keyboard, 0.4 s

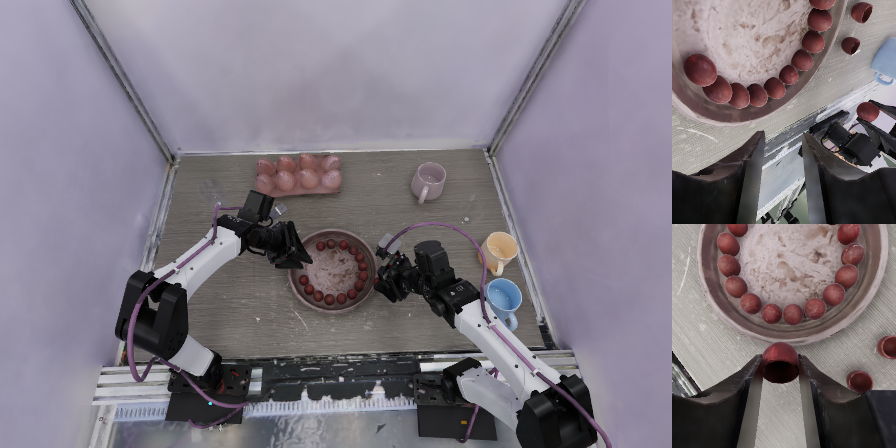R 117 861 333, -67 60 43, 60 11 79, 30. L -84 867 394, 63 76 14, 74 -65 19, 32. Camera 1002, 0 86 50, 100 0 0

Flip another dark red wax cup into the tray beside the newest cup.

R> a32 r28 w8 i9 q4 j12 x6 L> d11 r28 s1 e5 l15 x1
